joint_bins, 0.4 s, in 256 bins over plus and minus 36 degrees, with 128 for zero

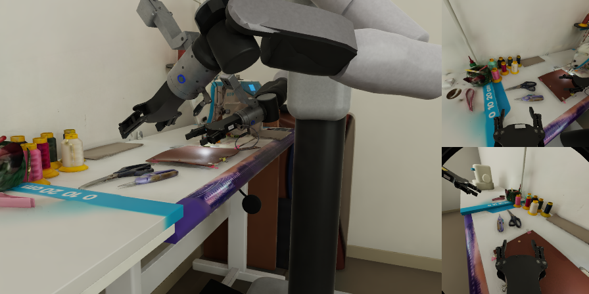R joints 36 38 -100 -111 37 -2 -32, 296 117 66, 55 78 -30, 83 -56 5, 70. L joints 45 17 -58 -118 -14 26 -69, 257 424 135, 75 -32 -58, -38 -93 3, 70. Camera -122 987 224, 37 -91 -19, -93 -37 0

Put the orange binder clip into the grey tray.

105 183 102 103 106 80 70 255 128 128 128 128 128 128 128 255
